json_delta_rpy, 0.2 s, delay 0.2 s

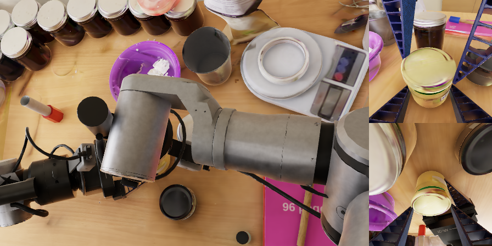R 289 91 68, 6 31 -95, -99 17 0, 68. L 287 95 16, 32 -88 -34, -94 -34 0, 64. Camera 163 -205 740, 26 30 -92, 9 -95 -28

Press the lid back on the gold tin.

{"right": {"position": {"x": -0.1, "y": 0.4, "z": -5.0}, "grip": 0.26}, "left": {"grip": 0.22}}
